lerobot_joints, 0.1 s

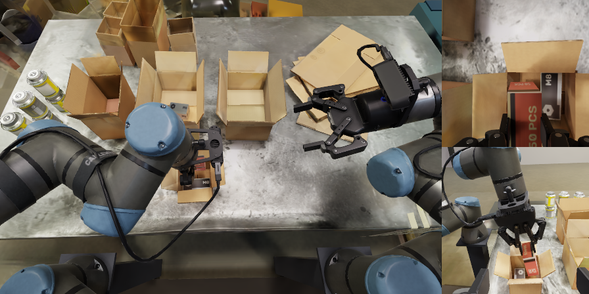R joints -72 -69 -136 -32 154 -55, 301 -173 348, -5 94 -34, 100 5 0, 87. L joints -122 -78 -126 -53 95 55, 298 64 180, 21 -7 -97, -98 -6 -21, 33. Camera 72 -7 749, 43 -2 -90, -2 -100 1
{"right_j1.pos": -71.8, "right_j2.pos": -69.5, "right_j3.pos": -136.2, "right_j4.pos": -32.5, "right_j5.pos": 154.3, "right_j6.pos": -55.0, "right_grip.pos": 99, "left_j1.pos": -121.6, "left_j2.pos": -77.9, "left_j3.pos": -126.4, "left_j4.pos": -53.4, "left_j5.pos": 94.5, "left_j6.pos": 55.2, "left_grip.pos": 37}

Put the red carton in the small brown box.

{"right_j1.pos": -71.8, "right_j2.pos": -69.5, "right_j3.pos": -136.2, "right_j4.pos": -32.5, "right_j5.pos": 154.3, "right_j6.pos": -55.0, "right_grip.pos": 100, "left_j1.pos": -121.5, "left_j2.pos": -79.1, "left_j3.pos": -127.9, "left_j4.pos": -50.8, "left_j5.pos": 94.5, "left_j6.pos": 55.3, "left_grip.pos": 22}
